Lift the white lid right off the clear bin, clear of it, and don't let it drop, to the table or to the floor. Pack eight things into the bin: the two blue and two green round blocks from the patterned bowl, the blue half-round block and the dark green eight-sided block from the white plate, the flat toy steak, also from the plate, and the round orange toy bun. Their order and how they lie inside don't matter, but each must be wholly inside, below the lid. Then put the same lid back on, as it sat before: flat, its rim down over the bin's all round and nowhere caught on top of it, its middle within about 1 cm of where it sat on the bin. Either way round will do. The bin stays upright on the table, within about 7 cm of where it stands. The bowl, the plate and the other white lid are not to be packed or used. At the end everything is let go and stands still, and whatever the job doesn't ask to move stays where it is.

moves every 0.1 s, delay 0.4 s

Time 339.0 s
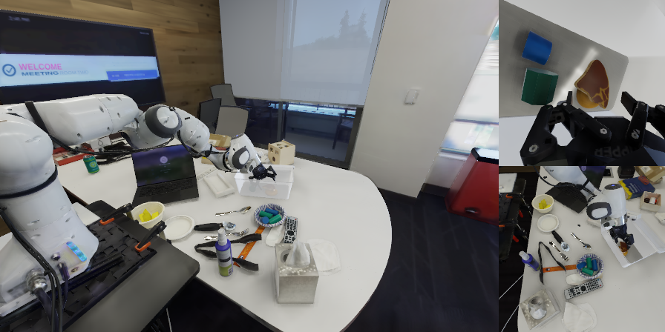C527 R521654485547588508588453508085e415546409

R500457500
R499444499
R496438493499501501460
R494437488499501502460
R490439472498499504460
R488442458497497507467
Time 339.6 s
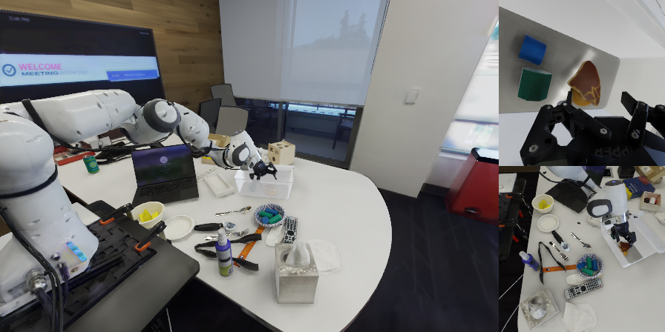C527 R522647487548587509587451508085e414540410

R485456448497497508476
R482468445498497508486
R480478447499497508495
R483487462500497506500
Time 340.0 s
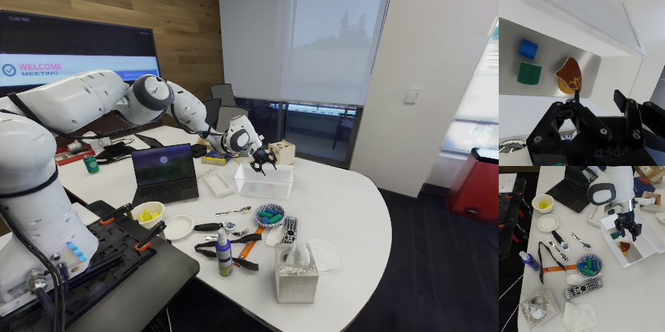C527 R522627483547588509587452511054e411521412

R486491463501497507500
R489491462501497507500
R492491456501496507500
R497490466501497506500
